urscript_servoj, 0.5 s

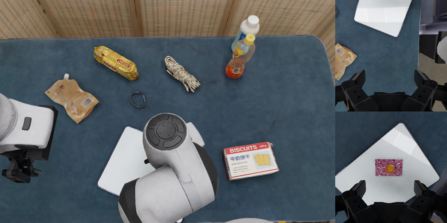R joints 6 -8 28 -156 7 148 43, 336 -31 138, 0 0 -100, -86 -50 0, 85. L joints -1 -40 -1 -153 1 112 44, 327 247 313, -3 2 -100, -100 1 3, 85. Camera 217 -29 872, 36 -1 -93, 2 -100 1
servoj([0.1018, -0.1387, 0.4922, -2.7140, 0.1205, 2.5844, 0.7491]) # right
rq_move(1) # right
servoj([-0.0170, -0.6910, -0.0094, -2.6732, 0.0151, 1.9511, 0.7698]) # left
rq_move(0) # left

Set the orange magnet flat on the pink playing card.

halt
